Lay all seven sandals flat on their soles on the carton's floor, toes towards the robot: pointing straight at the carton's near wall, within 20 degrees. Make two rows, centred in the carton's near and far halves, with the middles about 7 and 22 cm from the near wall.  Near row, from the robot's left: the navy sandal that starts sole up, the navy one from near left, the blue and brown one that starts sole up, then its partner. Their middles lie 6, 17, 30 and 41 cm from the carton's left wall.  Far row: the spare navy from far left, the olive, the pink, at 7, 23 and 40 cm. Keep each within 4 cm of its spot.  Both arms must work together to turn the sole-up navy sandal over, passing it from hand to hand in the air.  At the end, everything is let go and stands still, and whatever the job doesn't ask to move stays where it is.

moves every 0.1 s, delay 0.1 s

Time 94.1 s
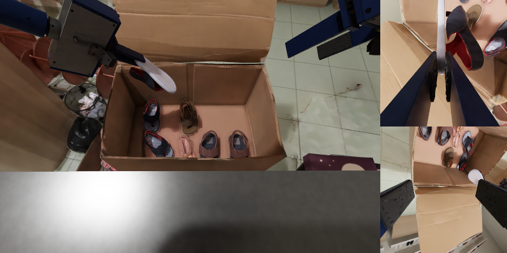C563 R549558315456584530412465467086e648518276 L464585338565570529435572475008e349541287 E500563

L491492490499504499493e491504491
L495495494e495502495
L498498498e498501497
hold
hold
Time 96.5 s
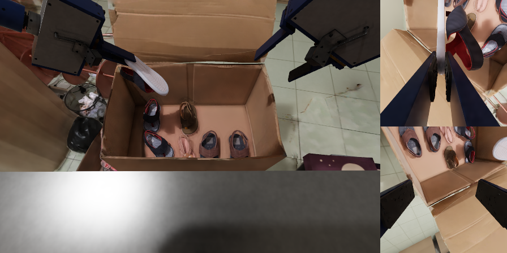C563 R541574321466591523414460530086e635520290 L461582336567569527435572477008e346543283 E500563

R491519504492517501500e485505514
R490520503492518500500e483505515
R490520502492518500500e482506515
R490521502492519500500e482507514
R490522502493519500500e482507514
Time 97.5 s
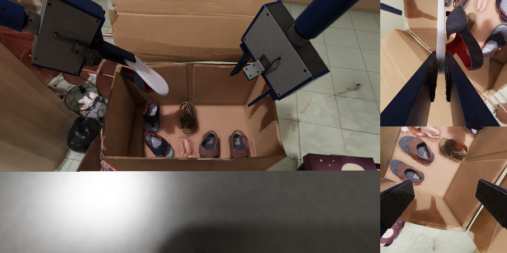C563 R530597323479596517462476589086e617528304 L461582336567569527435572477008e346543283 E500563

R488523497495521500500e480511510
R488523496495521500500e479511510
R487523496496521500500e478512509
R487522495496520499500e477512508
R487522494497520499500e477512507
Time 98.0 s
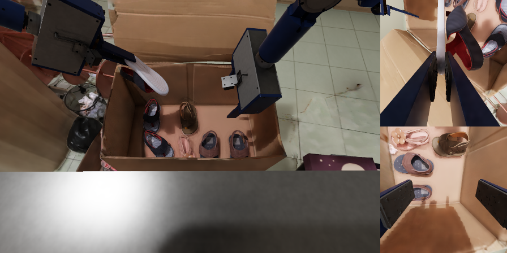C563 R523609321486598515501485599086e605534309 L461582336567569527435572477008e346543283 E500563

R487521494497520500500e478512506
R487521493497520500500e479512505
R486521492498520500500e478513504
R486519492499519501500e479513503
R487518492499519501500e480512502
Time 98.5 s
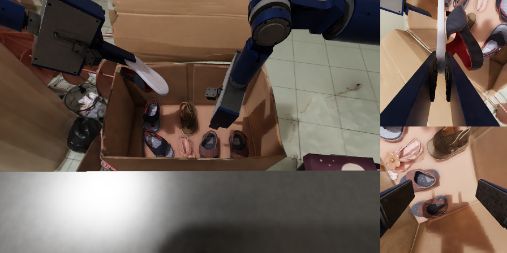C563 R516620318491598515539490592086e594541311 L461582336567569527435572477008e346543283 E500563

R487518492499519500500e479512502
R486517491499518501500e479512501
R486516490500518501500e480511500
R487516490500517501500e480511500
R486515489500516502500e481511499
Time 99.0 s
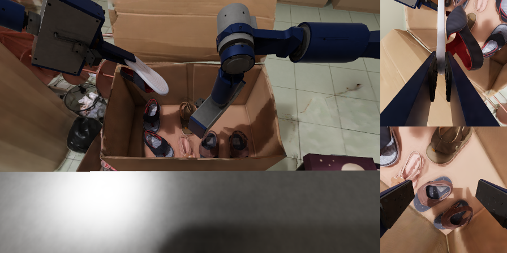C563 R509630313494599516569492572086e583547312 L461582336567569527435572477008e346543283 E500563

R487513490500516502500e482510498
R488512490500515501500e482510498
R488511490500515501500e483510497
R488511490501514502500e485509497
R489510491501513502500e486507497
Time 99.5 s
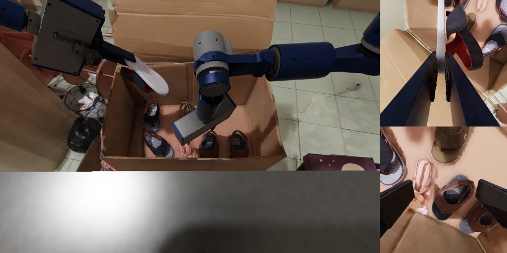C563 R503636308496598518587495549086e574552311 L461582336567569527435572477008e346543283 E500563

R489508491500512502500e487507497
R490507491501511502500e488507497
R491507492501511502500e489506497
R491506493500510502500e490505497
R492505493500508502500e491505497
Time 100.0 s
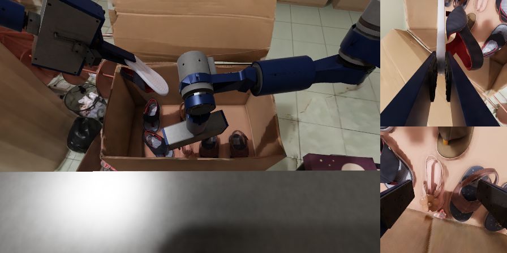C563 R497640304496598519596498529086e568556309 L461582336567569527435572477008e346543283 E500563

R493505494501507502500e492504497
R494504495501507501500e492504497
R495503495500505501500e493503498
R496502496500504501500e496502498
R498501498500503501500e496502499
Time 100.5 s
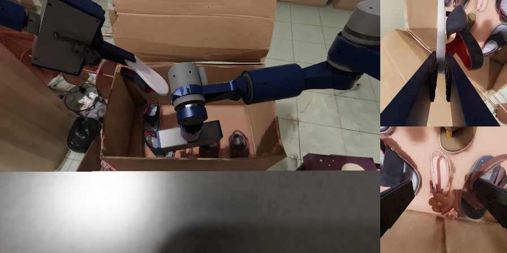C563 R495642301496598520598500518086e565558308 L461582336567569527435572477008e346543283 E500563

R498501498e498501499
Re498500499
hold
hold
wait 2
R500500500500501500476
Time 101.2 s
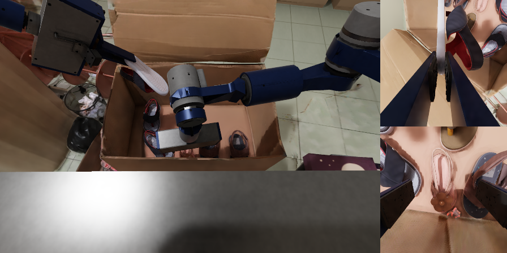C563 R494642301496598520599501517086e564558308 L461582336567569527435572477008e346543283 E500563

R500500500500501500476
R500500500500500500491
hold
hold
hold
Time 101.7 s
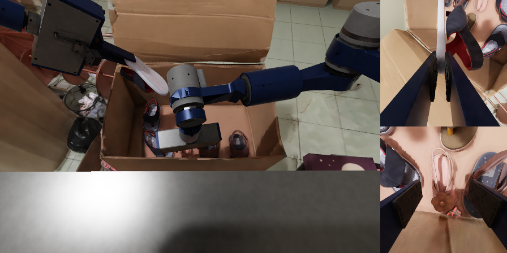C563 R494642301496598520599501517063e564558307 L461582336567569527435572477008e346543283 E500563

hold
R499505501
R499511501500501500500
R498513501500502500500
R498510501
R499510502
R499513503
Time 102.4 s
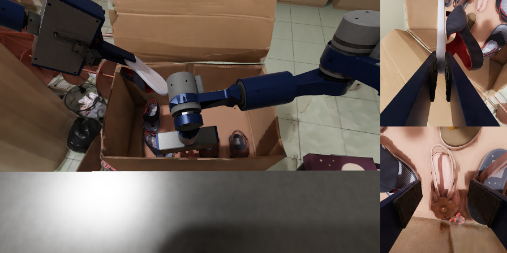C563 R494648302496598520599501514063e563561307 L461582336567569527435572477008e346543283 E500563

R500514502
R500510501
R499510502
R499512503
R500509502
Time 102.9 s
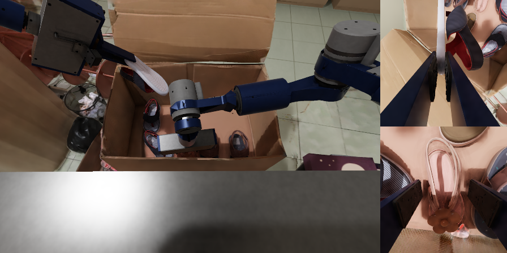C563 R493655303496598520599501514063e563564306 L461582336567569527435572477008e346543283 E500563

R500503500500501500460
R500500500500501500460
R500500500500500500460
R500500500500500500460
R500500500500500500460
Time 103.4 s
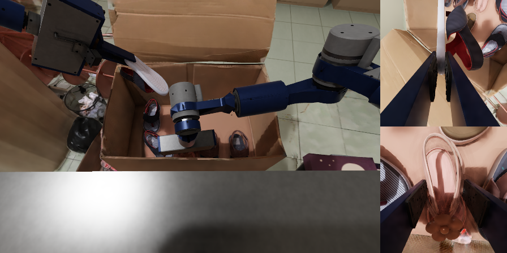C563 R493656303497598520599501514048e564564307 L461582336567569527435572477008e346543283 E500563

R503479507
R506458514500501499490
R521459515501502498490
R534465512501504497490
R526478509500503497490
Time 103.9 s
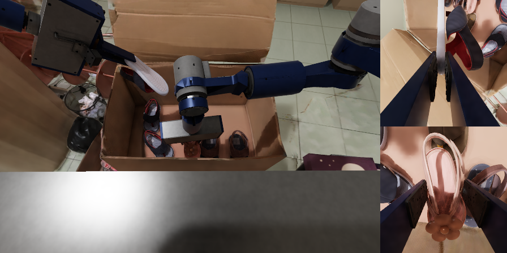C563 R501640308500598521599498511048e568557309 L461582336567569527435572477008e346543283 E500563

R513490505
R505497501
hold
hold
hold
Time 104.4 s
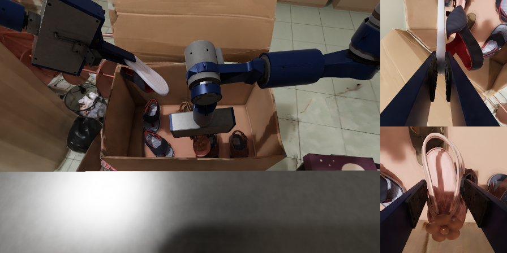C563 R505637309501598521599497510048e575552311 L461582336567569527435572477008e346543283 E500563

R518501518500503496490e509496502
R559502555499509489490e531487505
R590499575497513486490e546480506
R577495558497512490490e539484503
R534496523499506496490e517493500
R506499504
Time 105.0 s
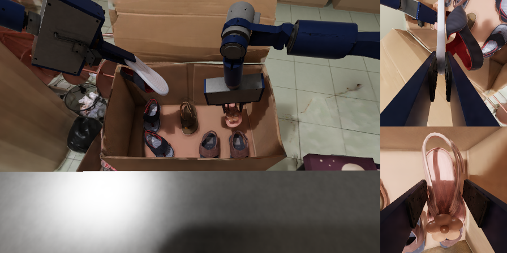C563 R536637335521596516598479495048e587547312 L461582336567569526435572477008e346543284 E500563

hold
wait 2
R500505502
R501511503
R502513504499500501490
R502510503
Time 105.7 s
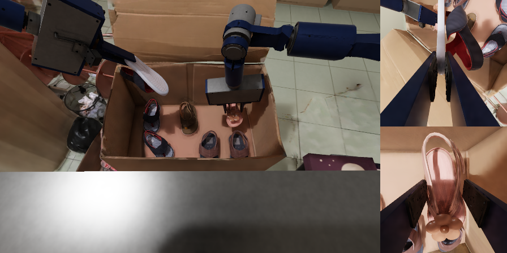C563 R535640336520597515598480496048e588549312 L461582336567569527435572477008e346543283 E500563

R502510503
R502512504
R502513504
R501512503
R501512502
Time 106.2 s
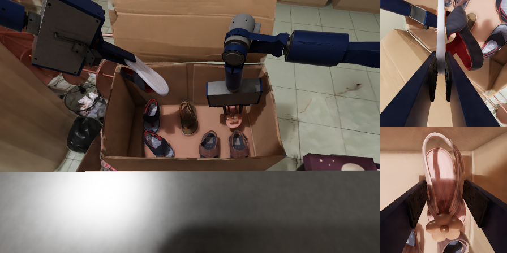C563 R537646338520597515598481495048e588552312 L461582336567569527435572477008e346543283 E500563

R501513502
R501514501
R501511501
R500506500
R500503500
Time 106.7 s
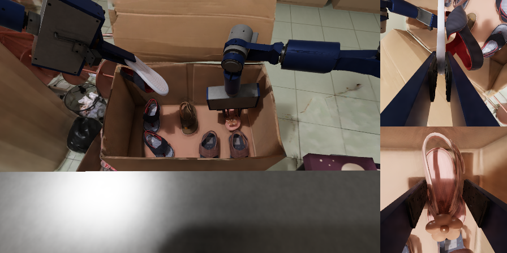C563 R537652339520597515598481495048e588556312 L461582336567569527435572477008e346543283 E500563

R500502500500500501519
R500501500500500501519
R500500500500500500512
hold
hold
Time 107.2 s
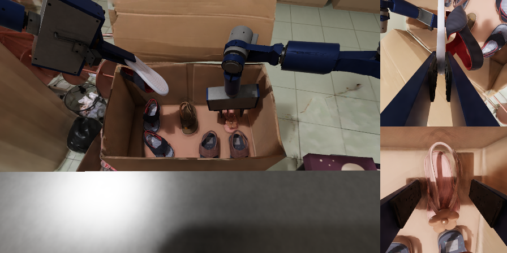C563 R537653339519597515598481495067e588554312 L461582336567569527435572477008e346543283 E500563

hold
R496479497
R491457494501499500500
R488460494504492501513
R487470494506486502513
R488477494507484502500
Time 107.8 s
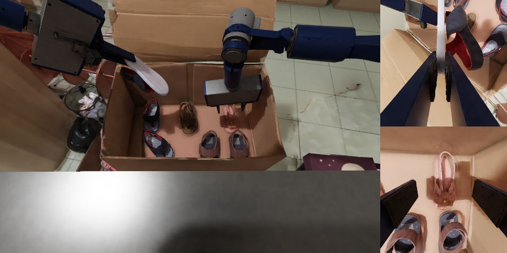C563 R532637335516596522598483505079e589547312 L461582336567569527435572477008e346543283 E500563

R489481495507483502500
R490482495507484503500
R490482496507484503500
R489483496507484502500
R489483495508484502500
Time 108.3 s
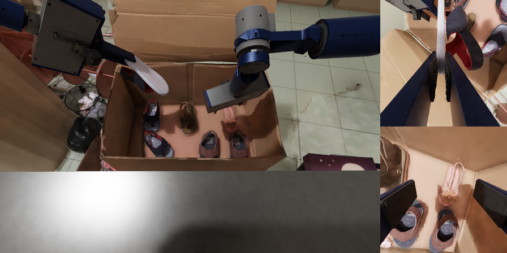C563 R526628333502593537593485534079e593539311 L461582336567569527435572477008e346543283 E500563

R489482495508484502500
R489482495507484502500
R489482495507483502500
R489483495507484503500
R489483495507484503500
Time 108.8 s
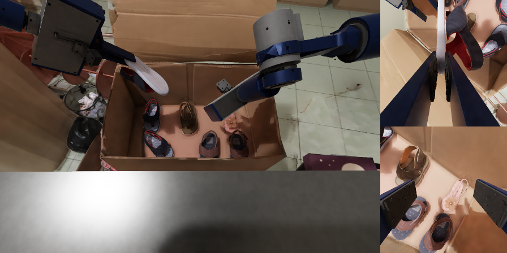C563 R520618329484586548579482559079e599532309 L461582336567569527435572477008e346543283 E500563

R490482495508484502500
R490482495508484502500
R489483495507484502500
R489482495507484503500
R489482494507484503500
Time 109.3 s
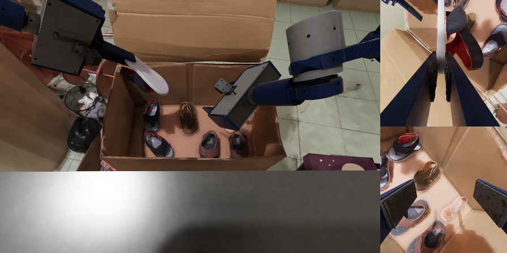C563 R514609326464578551558476578079e607528307 L461582336567569527435572477008e346543283 E500563

R489482494507484502500
R489482495507484502500
R489482495507484503500
R490482495507484503500
R490483495507484502500
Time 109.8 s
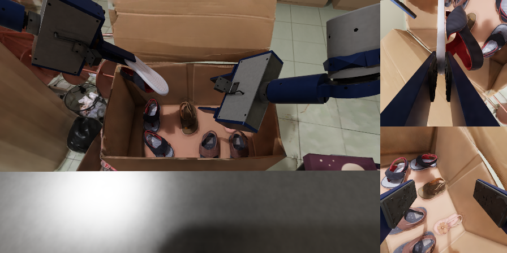C563 R507599323445569547533466588079e617525303 L461582336567569527435572477008e346543283 E500563

R489483494507484502500
R489482494507485503500
R490482494507485503500
R491485495506486502500
R492487496505488502500
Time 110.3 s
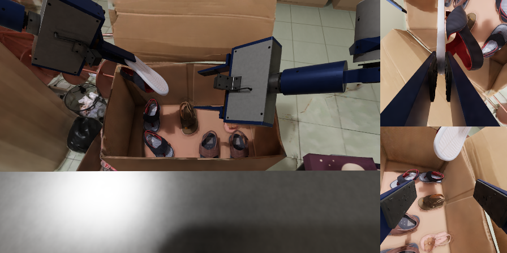C563 R501590319429560537507454589079e625524299 L461582336567569527435572477008e346543283 E500563

R496493498503494501500
hold
hold
hold
Le500501500
L501502501497498499493e501500502
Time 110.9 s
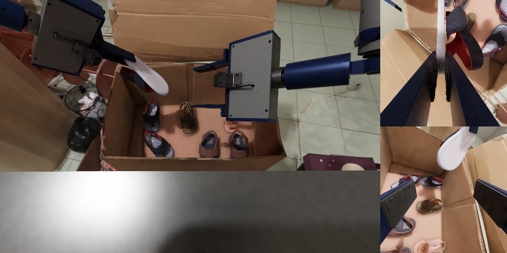C563 R500588318427559534503452588079e627523297 L461582336567569526435572477008e347543284 E500563

L501504502493495499493e504498504
L501505503490493500493e507497507
L502507503487491500493e509497510
L503508503484489500493e511496511
L504510503482488500493e513495513
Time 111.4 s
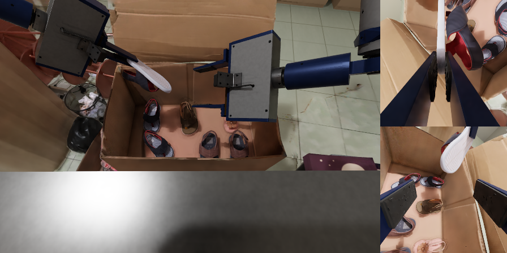C563 R500588318427559534503452588079e627523297 L462585337564574521441565452008e350542288 E500563

L505510503480486500493e515495513
L506510502478484501493e517495515
L507510501477483502493e519495515
L507511499476482502493e520494515
L508510497476481503493e522494514
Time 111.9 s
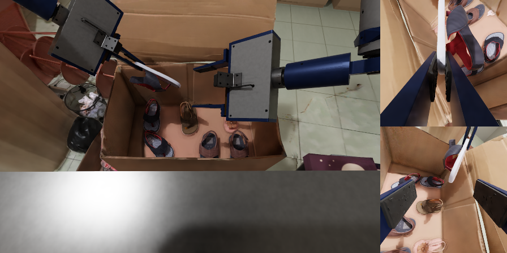C563 R500588318427559534503452588079e627523297 L465592338558581507463534414008e360539295 E500563

L510508496476480504493e524494515
L511507495475479505493e525495514
L511506494475479505493e526495513
L511505493476479506493e526495512
L513504491477479507493e527495511
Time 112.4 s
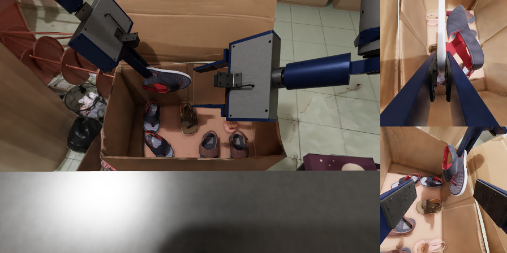C563 R500588318427559534503452588079e627523297 L470595336551585490502487401008e373536302 E500563

L514502490478480508493e528495510
L513501490478480508493e528496509
L514500490479481508493e527497507
L514498489481482509493e526497506
L513497489483483509493e524497505
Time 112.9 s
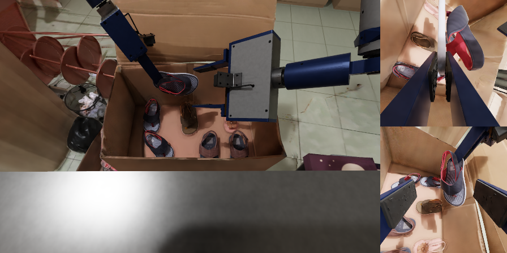C563 R500588318427559534503452588079e627523297 L477596331545585473542453423008e388534307 E500563

L513497489484484508493e522498504
L512497490486486508493e521498503
L511497491487488507493e520499502
L510497491489489506493e517499502
L509497492491491506493e514499501
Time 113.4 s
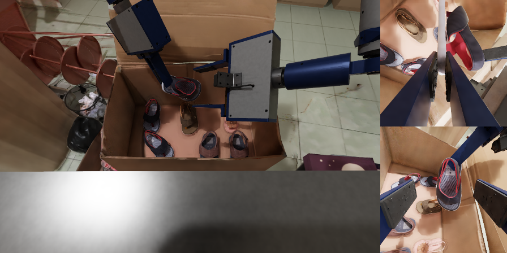C563 R500588318427559534503452588079e627523297 L483594326541583462567444451008e398533309 E500563

L507497494493493505493e513500501
L505498496495495503493e508500500
L503499498497498502493e505500500
Le502500500
hold
